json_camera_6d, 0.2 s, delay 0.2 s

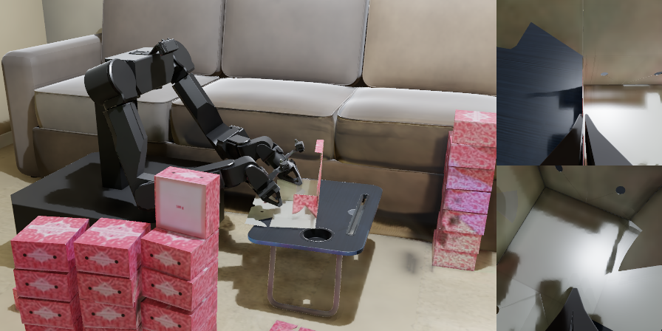R 100 123 1837, 59 69 42, 28 32 -91, 0. L 172 55 1920, 71 70 13, -16 33 -93, 2. Camera 1029, 0 -94 -34
{"right": {"position": [0.100, 0.123, 1.837], "rotation": [0.757, -0.653, 0.001, 0.276, 0.318, -0.907], "gripper": 0.000}, "left": {"position": [0.172, 0.055, 1.920], "rotation": [0.690, -0.635, -0.346, -0.159, 0.334, -0.929], "gripper": 0.002}}

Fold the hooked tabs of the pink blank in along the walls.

{"right": {"position": [0.090, 0.076, 1.777], "rotation": [0.655, -0.752, -0.073, 0.246, 0.303, -0.920], "gripper": 0.071}, "left": {"position": [0.172, 0.055, 1.920], "rotation": [0.691, -0.635, -0.345, -0.158, 0.333, -0.930], "gripper": 0.000}}
